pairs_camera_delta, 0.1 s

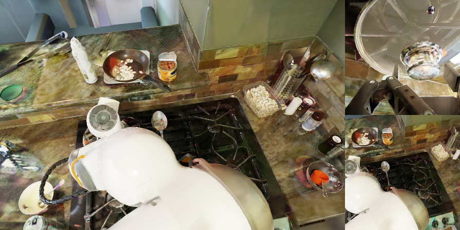R -278 60 831, -31 16 94, -79 50 -35, 66. Camera 814, 0 -59 -81

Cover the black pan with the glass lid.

position x=+1 y=+3 z=+0 rotation rx=-0.2 ry=+0.1 rz=-0.1 grip=+1
